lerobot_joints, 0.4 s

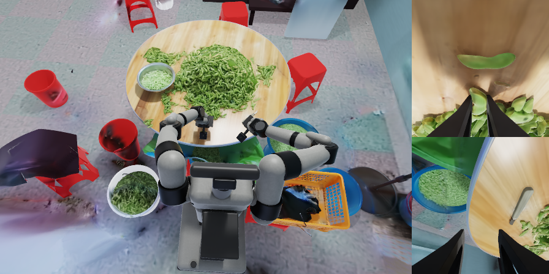R joints -54 53 -79 -107 -51 17 -62, 455 -195 116, 35 -23 -91, 68 73 8, 35. L joints -55 8 -80 -44 -73 -30 -28, 524 85 14, 29 -1 -96, 2 100 0, 15. Camera -199 39 1219, 47 3 -88, 6 -100 0
{"right_j1.pos": -54.1, "right_j2.pos": 52.6, "right_j3.pos": -79.0, "right_j4.pos": -107.3, "right_j5.pos": -51.1, "right_j6.pos": 17.5, "right_j7.pos": -62.0, "right_grip.pos": 38, "left_j1.pos": -54.5, "left_j2.pos": 8.5, "left_j3.pos": -80.2, "left_j4.pos": -44.1, "left_j5.pos": -72.6, "left_j6.pos": -30.2, "left_j7.pos": -28.0, "left_grip.pos": 16}

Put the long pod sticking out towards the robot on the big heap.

{"right_j1.pos": -54.1, "right_j2.pos": 52.6, "right_j3.pos": -79.0, "right_j4.pos": -107.3, "right_j5.pos": -51.1, "right_j6.pos": 17.5, "right_j7.pos": -62.0, "right_grip.pos": 40, "left_j1.pos": -59.3, "left_j2.pos": 13.1, "left_j3.pos": -82.3, "left_j4.pos": -52.0, "left_j5.pos": -66.3, "left_j6.pos": -30.7, "left_j7.pos": -31.9, "left_grip.pos": 14}
